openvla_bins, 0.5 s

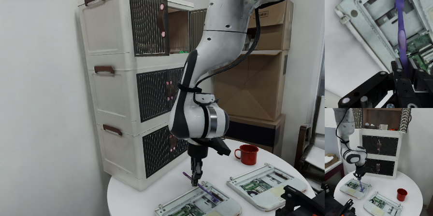R 121 284 747, -6 97 24, -1 24 -97, 13. Camera 580, -6 -96 -26

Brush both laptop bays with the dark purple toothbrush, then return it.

106 133 110 128 131 132 1
